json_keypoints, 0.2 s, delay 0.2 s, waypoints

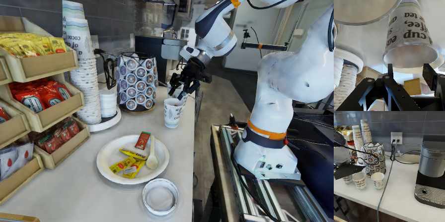R 327 -122 141, 40 56 -73, -81 58 0, 49. Camera 282 516 393, 10 -88 -46, -98 -16 9
{"arm": {"points": [278.7, -188.4, 228.0, 354.8, -141.6, 140.8, 298.9, -101.6, 140.6]}}

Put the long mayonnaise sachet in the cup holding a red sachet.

{"arm": {"points": [313.9, -167.8, 260.2, 380.9, -130.7, 162.9, 335.4, -88.8, 167.2]}}
